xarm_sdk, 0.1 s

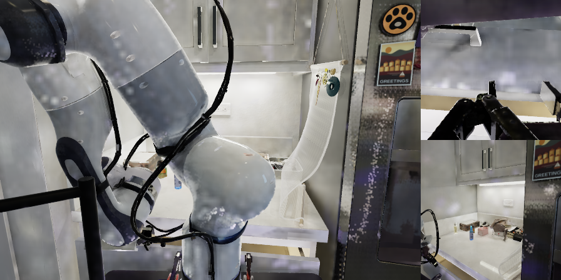R 271 228 -71, 41 -13 -90, 14 99 -8, 56. Camera -408 3 414, 98 0 -21, 0 -100 0
arm.set_servo_cartesian([271.0, 228.1, -70.9, -175.2, 25.1, 174.1])
arm.set_gripper_position(544)

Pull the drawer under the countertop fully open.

arm.set_servo_cartesian([270.4, 224.6, -45.5, -173.3, 23.1, 174.9])
arm.set_gripper_position(547)
